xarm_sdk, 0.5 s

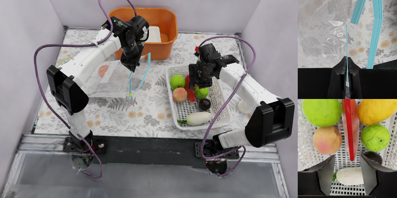R 277 -198 128, 37 14 -92, 13 -99 -10, 46. L 296 92 215, 29 -13 -95, -30 -95 3, 1. Camera -180 20 853, 46 0 -89, 4 -100 2
right.set_servo_cartesian([276.6, -197.8, 127.6, -174.0, -22.7, 5.1])
right.set_gripper_position(427)
left.set_servo_cartesian([296.3, 92.1, 214.8, 178.0, -18.4, -16.8])
left.set_gripper_position(14)

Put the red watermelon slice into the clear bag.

right.set_servo_cartesian([290.2, -197.1, 92.4, -178.3, -23.3, 10.3])
right.set_gripper_position(422)
left.set_servo_cartesian([296.2, 92.1, 214.7, 178.0, -18.3, -16.8])
left.set_gripper_position(1)
